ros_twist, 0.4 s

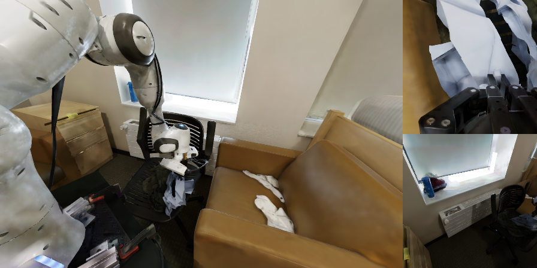R 486 51 -163, -1 0 -100, -25 97 0, 9. Camera 98 -358 458, 70 52 -48, 62 -78 7

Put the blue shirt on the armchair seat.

twist: {linear: {x: 0.001, y: 0.000, z: -0.001}, angular: {x: 0.00, y: 0.00, z: 0.00}}
gripper: {position: 0.000}
